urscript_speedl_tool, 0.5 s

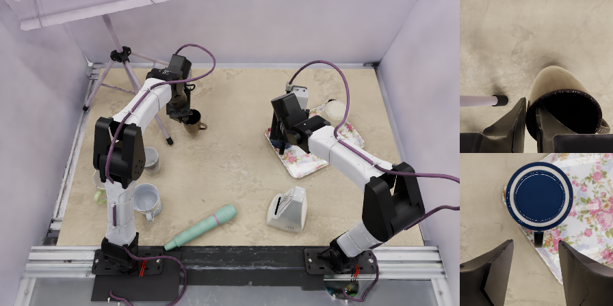R 177 838 519, 9 74 67, 99 0 -13, 47. L -154 882 601, 3 94 34, 100 -2 -1, 7. Camera 966, 0 88 47, 100 0 0

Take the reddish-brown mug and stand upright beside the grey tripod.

speedl(in_tool([-0.094, 0.013, 0.080, -0.04, -0.01, -0.03]), a=5) # right
rq_move(117) # right
speedl(in_tool([-0.013, 0.001, 0.025, 0.02, 0.02, 0.01]), a=5) # left
rq_move(255) # left
